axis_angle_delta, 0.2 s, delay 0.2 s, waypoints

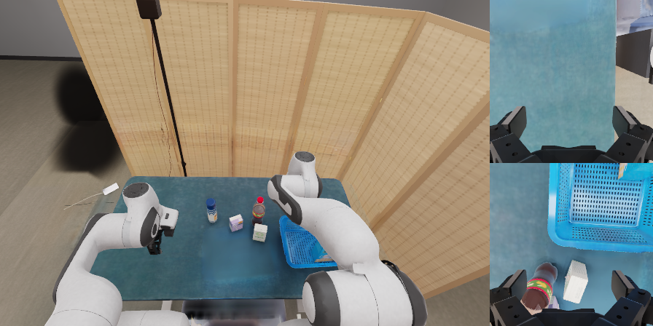R 495 -224 283, 3 0 -100, -99 -15 -3, 85. L 297 292 298, 0 0 -100, -100 0 0, 85. Camera -85 -13 1155, 69 0 -72, 3 -100 3

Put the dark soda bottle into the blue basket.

right position: 1.6 3.4 0.4; rotation: -0.02 0.57 -0.82 3.2; gripper: 8.5
left position: -0.1 0.1 0.0
